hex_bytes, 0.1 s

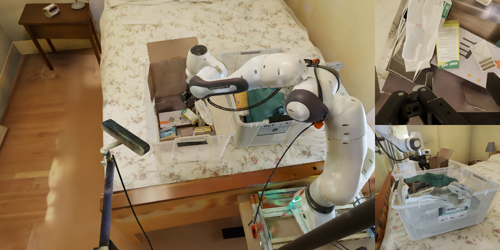R 22 974 834, -6 99 10, -80 1 -60, 66. Camera 1103, 0 82 57, 100 0 0

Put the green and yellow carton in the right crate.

7F880D8388027FC7E7413
